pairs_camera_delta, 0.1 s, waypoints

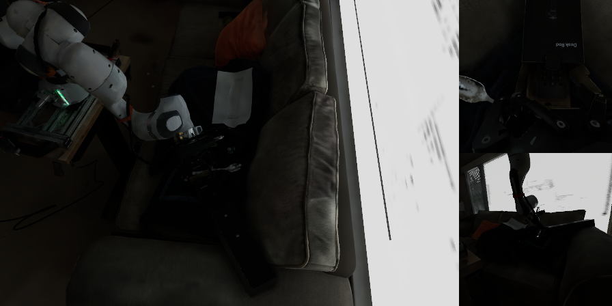R -108 106 1290, 29 89 35, -87 40 -28, 85. Camera 1269, 0 -54 -84

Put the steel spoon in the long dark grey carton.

position x=-14 y=-55 z=-26 rotation rx=+0.0 ry=-0.4 rz=+0.4 grip=-1
